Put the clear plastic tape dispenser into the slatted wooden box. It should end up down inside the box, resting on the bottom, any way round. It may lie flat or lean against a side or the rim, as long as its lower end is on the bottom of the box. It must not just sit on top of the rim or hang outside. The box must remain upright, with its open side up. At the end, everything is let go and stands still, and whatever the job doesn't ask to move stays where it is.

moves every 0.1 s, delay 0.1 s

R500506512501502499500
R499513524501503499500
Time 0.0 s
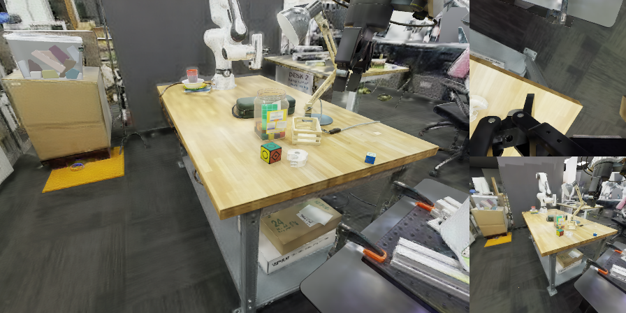C529 R560528374483597485436478426087e652435301

R499520537502505498500
R500525546502506497500
R501527551502506496500
R500519541501504496500
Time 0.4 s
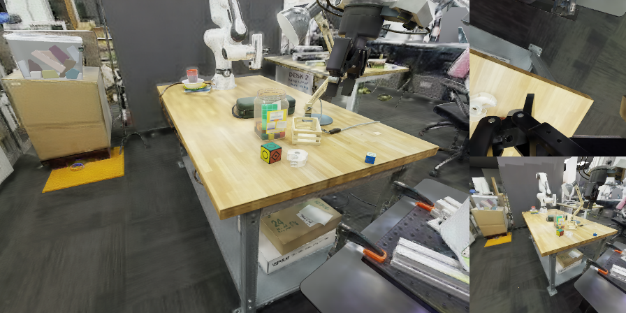C529 R560535384483598489431480430087e646431306

R499518542501503496500
R498518545502504496500
R499521550503504496500
R500517541502503497500
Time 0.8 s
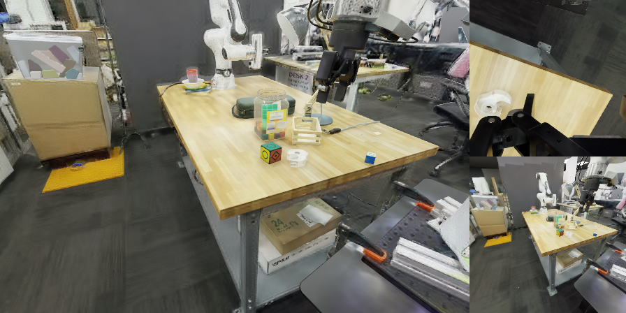C529 R559540393485598491428482433087e638427313

R499520541502503496500
R499521544502504496500
R499524549502504496500
R499519540501503497500
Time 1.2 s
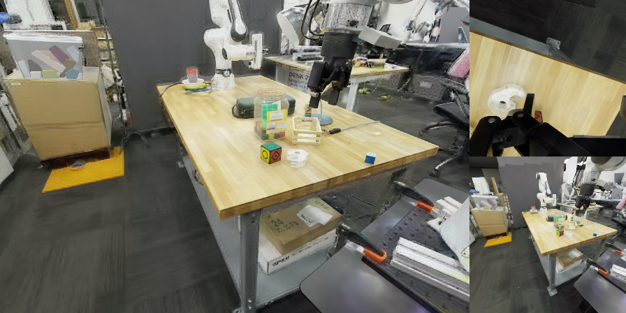C529 R559546402487599493424485436087e630425322

R499522541501504496500
R499524544502504496500
R499526548503505496500
R500521540502504497500
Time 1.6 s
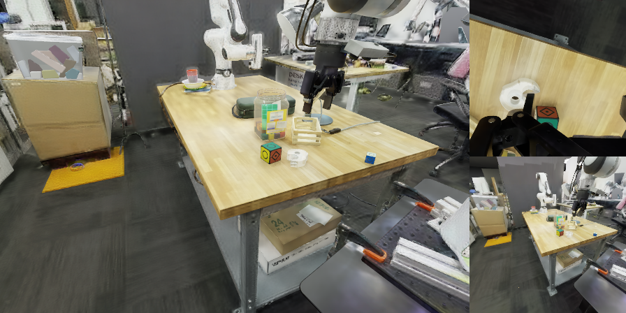C529 R559553413489599494421488440087e621424333

R499524540502504496500
R499526542502505496500
R499529546502506496500
R499523538502505496500
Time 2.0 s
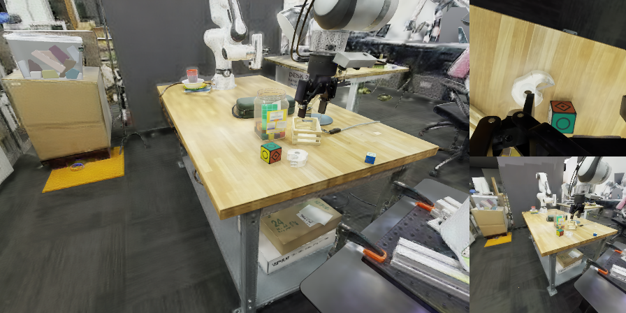C529 R559559421491599495419490443087e615425341

R499527538502505496500
R498529539502506496500
R498533542502507496500
R499527535502505497500
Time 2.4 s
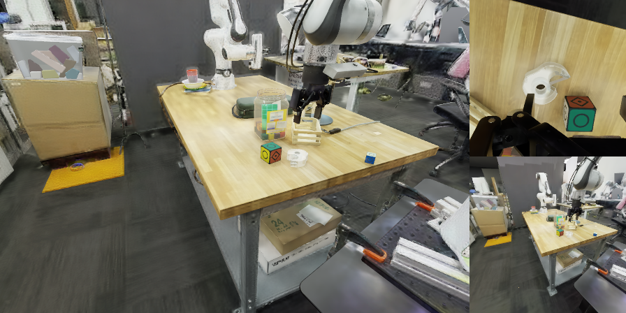C529 R559567429493600497416493447087e608428351

R499531533502505496500
R498531531502506497500
R498531529502506497500
R499529528502505497500
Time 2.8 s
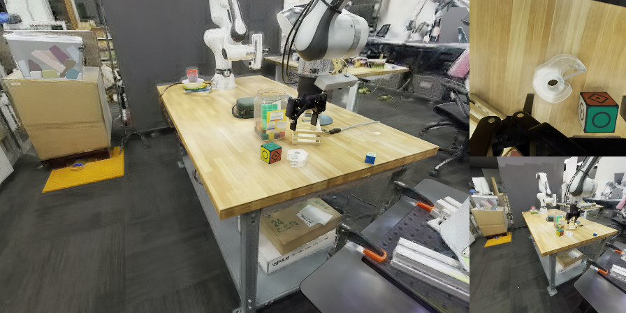C529 R559577436496600498413496451087e601433360

R499523523502504498500
R499519519502504498500
R499516516502504498500
R499514514502504499500
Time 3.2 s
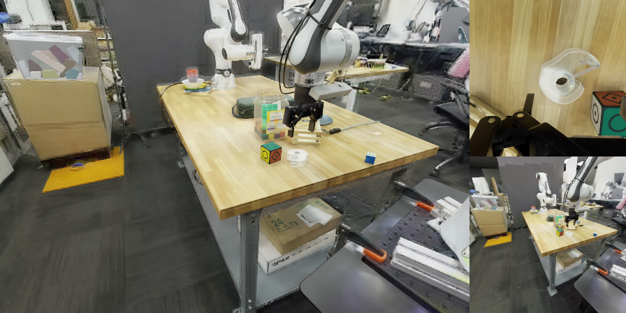C529 R559583439498600498412497453087e597436365

R499512513502503499500
R499511512502503499500
R499510511502503499500
R498510511501503499500
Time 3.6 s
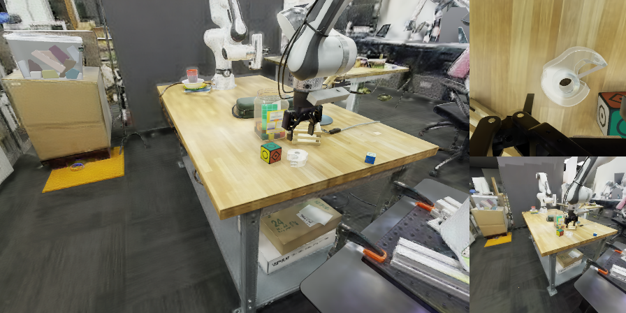C529 R559586440499600499411498454087e596438367

R498510510501502499500
R498507510
R498504509
R498502509
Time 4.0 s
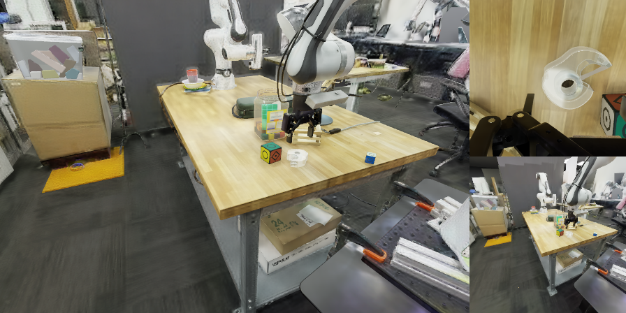C529 R560588441499600498411499455087e595439368

R498501508
R498500508
R498500508
R499501507
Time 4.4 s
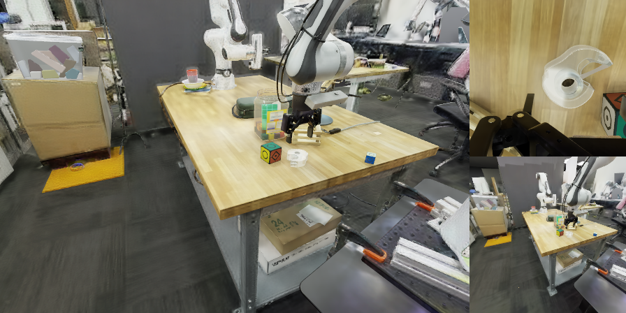C529 R559588441499600499411499455087e594440369

R500501505
R501501503
hold
hold
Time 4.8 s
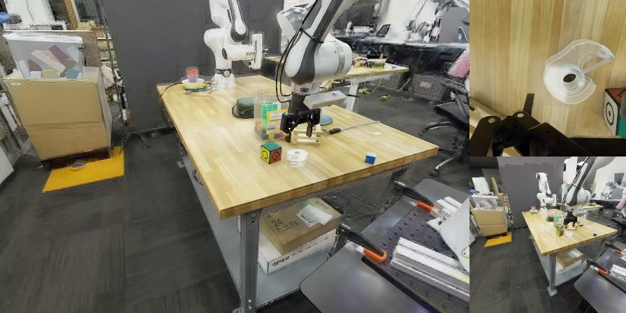C529 R559588443499600500410499456087e594440369

hold
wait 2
R500506499
R499512499
R499522499500498500500
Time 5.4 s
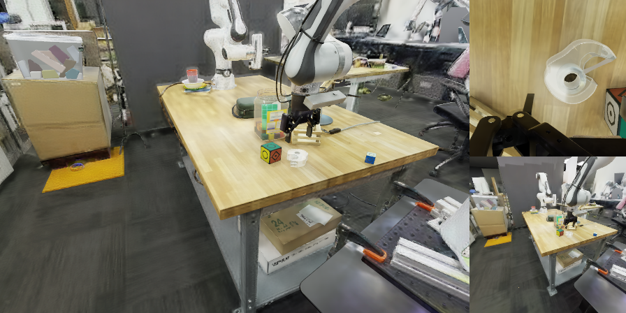C529 R559589443500600500410500456087e593441370

R499528498
R498527498500497500500
R497525499
R496520500
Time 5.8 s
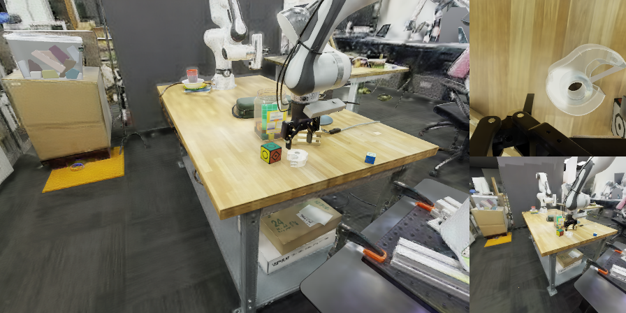C529 R560596442501600501411501455087e591444373

R496516501
R496512501
R496510501
R496510500
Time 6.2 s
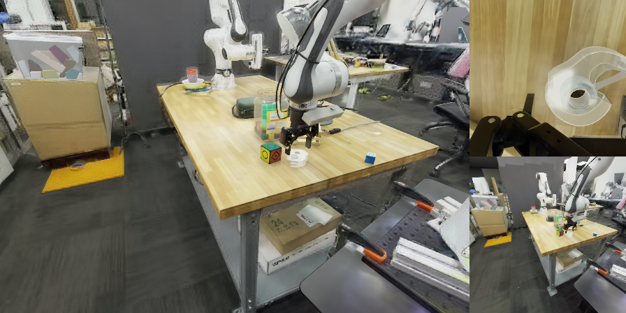C529 R560600443501600501411502455087e589447375

R496510500
R497510499
R497510500
R497507500
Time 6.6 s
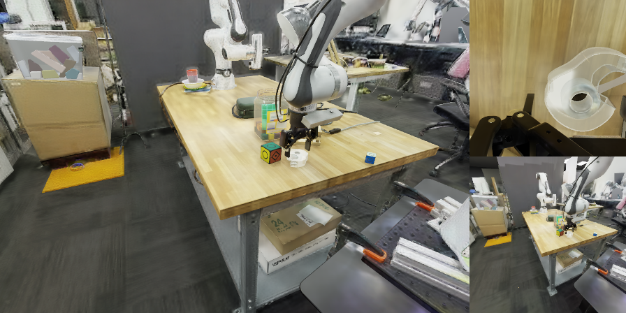C529 R560603443502600501411502455087e588448377

R496504500
R496502499
R496501499
R496501499
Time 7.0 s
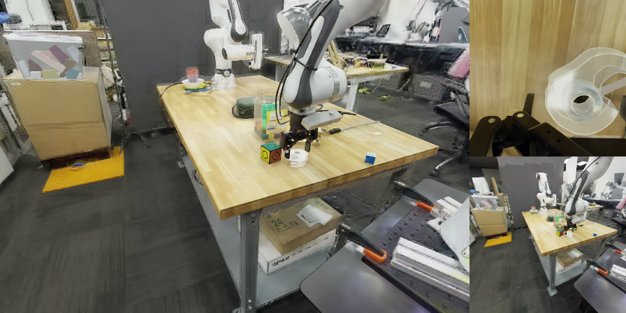C529 R560604443502600501411502455087e588449377

R497501499
R497501499499499502460
R498501499500499502460
R499500499500500501460
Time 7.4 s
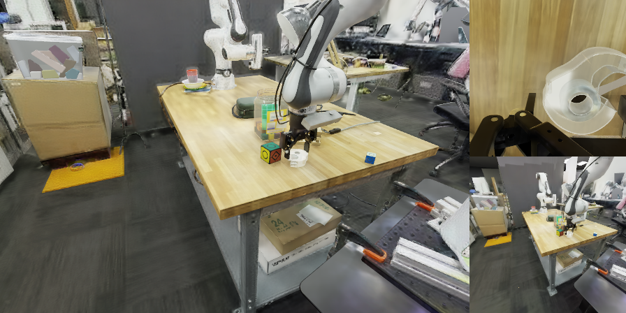C529 R559604443500600500411500454074e589449378

R500500499500500500460
R500501499500500500460
R500501499500500500460
R500500499500500500460
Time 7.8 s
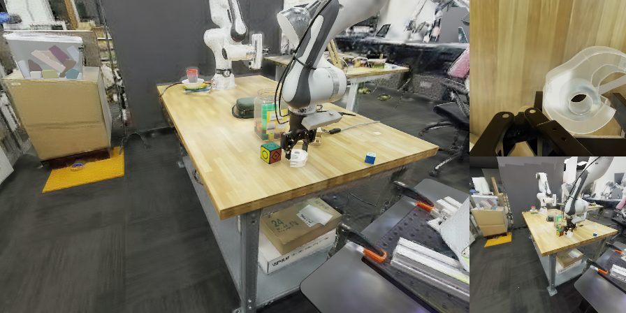C529 R559604443499600500411500453071e589449378

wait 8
R502494498
R503488497
R504478498
R505468499
R509452508500496500490
R515440516499491499490
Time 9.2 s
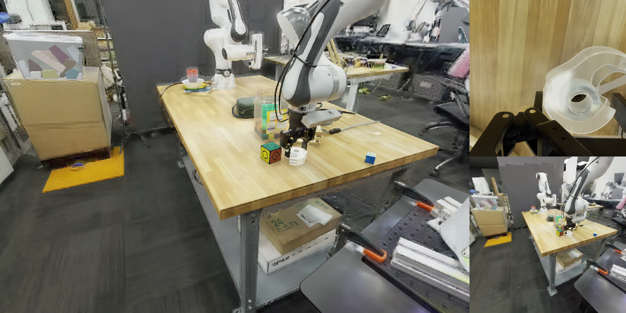C529 R558599445498600502412499452071e591446376

R521441524498488498490
R523447531498487498490
R523458533498488498490
R523470536498488497490
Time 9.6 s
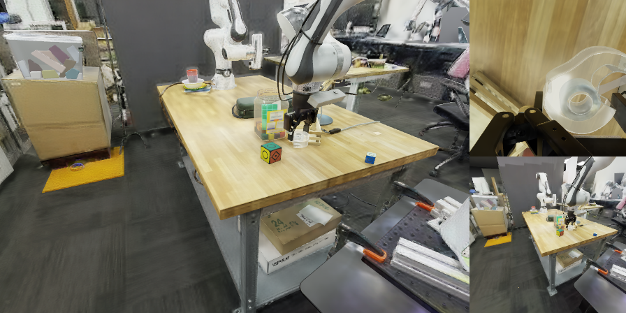C529 R562586453497600502418499443071e596442373

R523477539498488497490
R521482539498488497490
R521488543498488497490
R520493545497487496490
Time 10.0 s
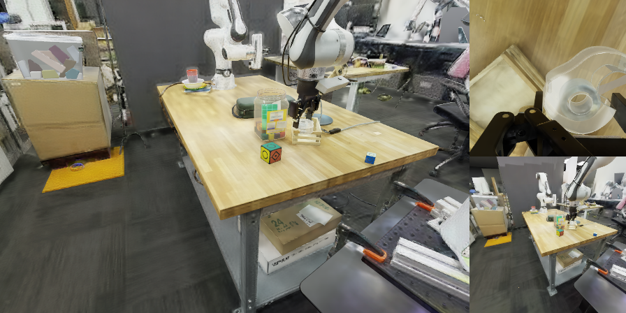C529 R567580464496600503424499435071e599443376

R519497545497488496490
R517500545498488496490
R516503542498489497490
R514503538498490497490
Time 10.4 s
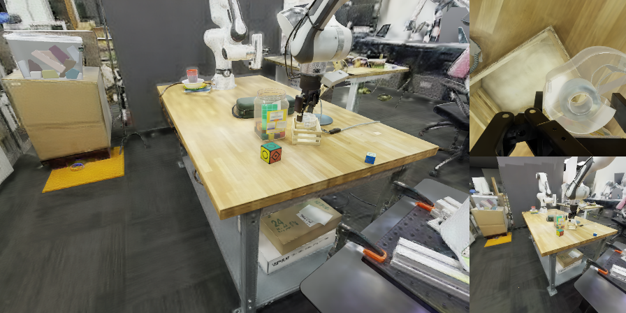C529 R572580476497600502432500427071e600447381

R513503533497491497490
R510501525497493497490
R508500520498494497490
R508500517498495497490
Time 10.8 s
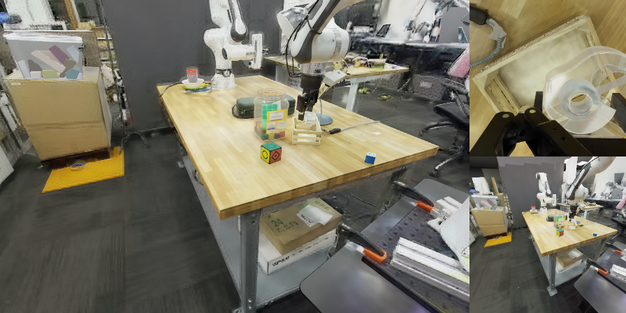C529 R575582484497600502437500422071e601452386

R508500515498496497490
R508499513498496497490
R509499513498496497490
R509498512498496497490
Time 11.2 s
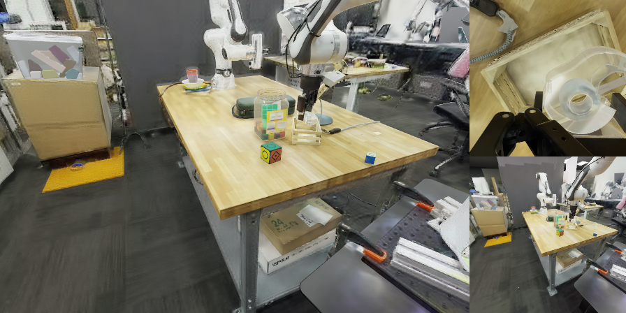C529 R575584487497600502440500420071e601454389

R509498512498496497490
R508498510497497497490
R507497507497498497490
R506496505498498497490
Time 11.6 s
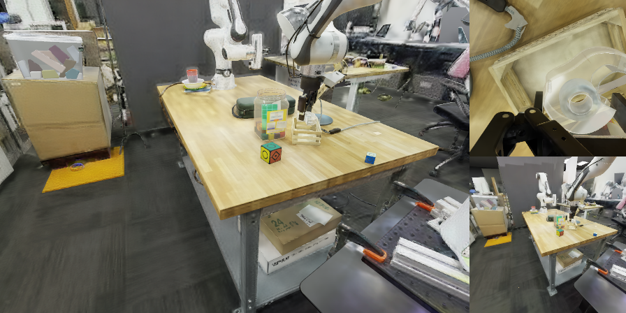C529 R576585489497600502441500419071e601456390

R505495504498498497490
R505494503498499497490
R505494503498499497490
R505495502
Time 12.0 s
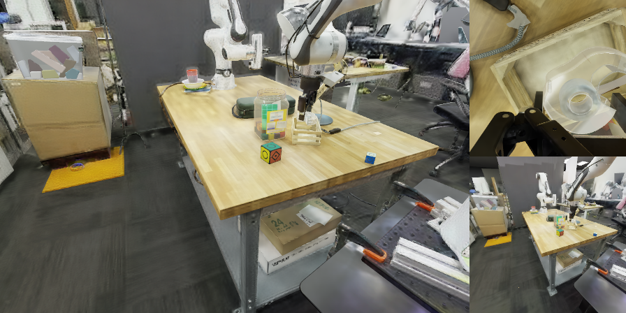C529 R577584490498600501443500418071e601456391

R503497502
hold
hold
hold
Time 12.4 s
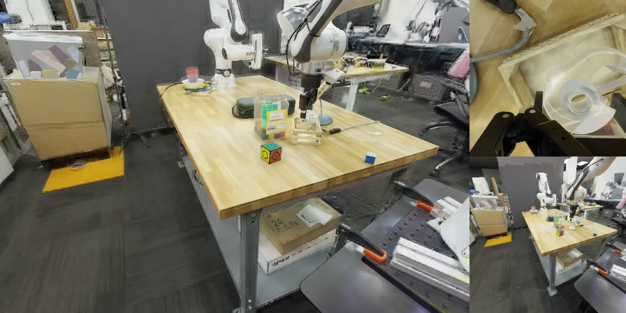C529 R578583490500600500443500418071e602457391

hold
hold
hold
hold
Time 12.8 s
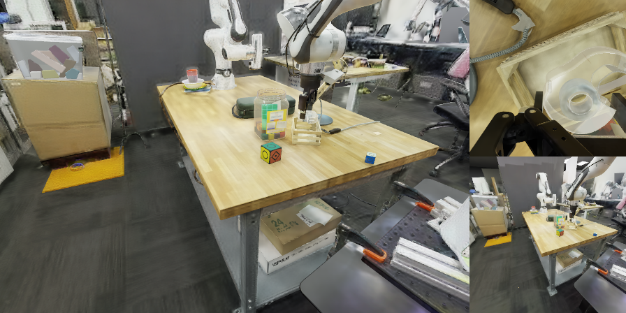C529 R578584490500600500442499418071e601457391

R500506499
R499512499500502500490
R499520499
R499525500
R498530503
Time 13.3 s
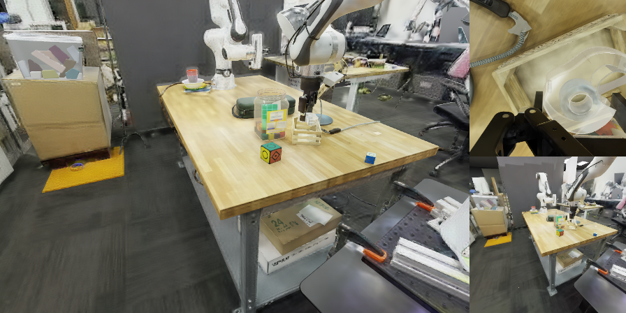C529 R578587489500600498441498419071e601459392

R498531505
R497525506503500501490
R497522507503500501490
R497519507503500502490
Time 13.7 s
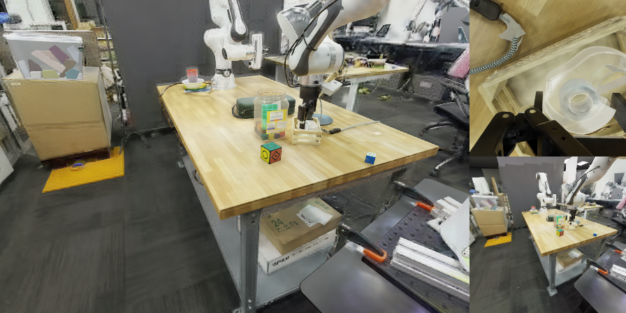C529 R578595488501600497441498419071e600463395

R497517507503501502490
R498513507503501502490
R498511507503501502490
R498510506503500502490
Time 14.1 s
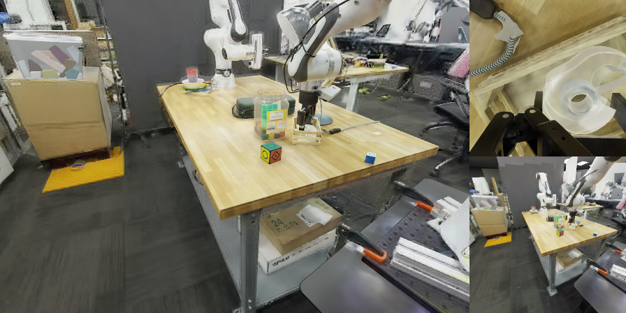C529 R578599488501600497441498419071e600465396

R497510506503500502490
R497510506503500502490
R497510506503500502490
R498510506503501502490
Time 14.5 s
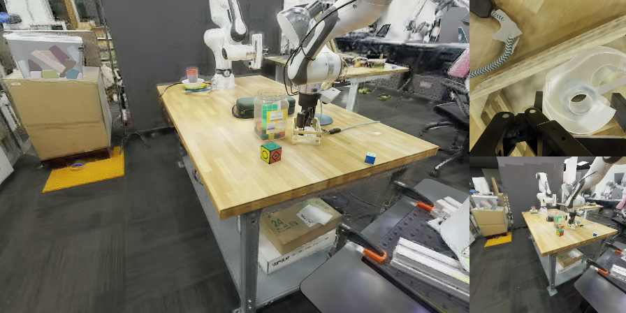C529 R578602488501600497441499419071e600467397

R498508506503501502490
R498505506503501502490
R498503506503500502490
R498503505503500502490
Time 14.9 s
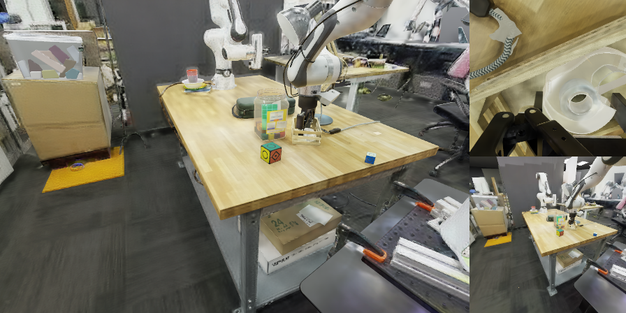C529 R578603489501600498441499419071e599468398

R498503505503500502490
R498503503
R499503501
R499502499
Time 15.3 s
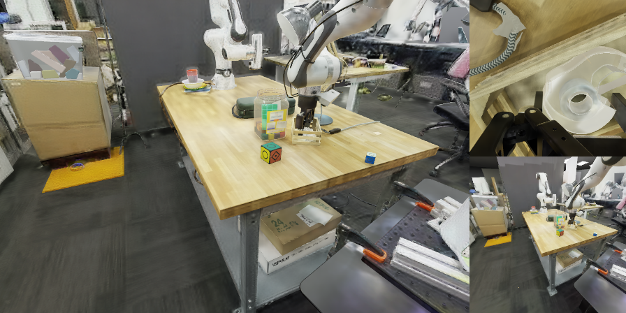C529 R577603490500600500440500420071e599468398

R500502498
R500502498
R500501497500499500516
R500499497500499500516
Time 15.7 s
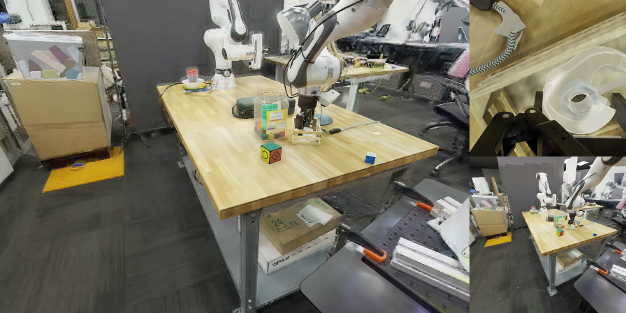C529 R577603490500600500440500420071e599468398

R500498496500499500516
R501496496499499500510
R501490496
R502484496
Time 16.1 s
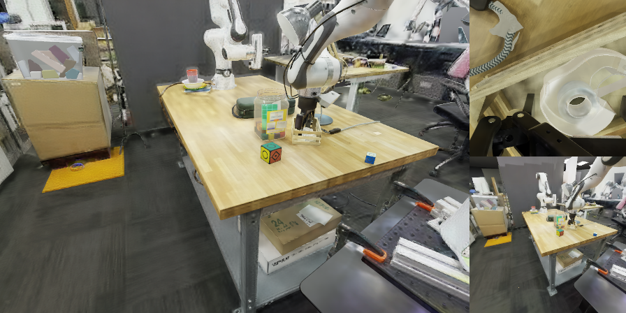C529 R577604490499600500441500419087e599468398

R502472496
R502460496
R502444495
R503433491
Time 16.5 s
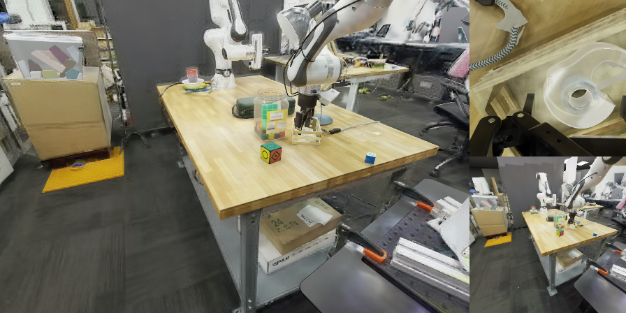C529 R576597492498600502441501419087e600464396

R505428487497500499500
R507428485497500498500
R508437484497500498500
R509446484497500497500
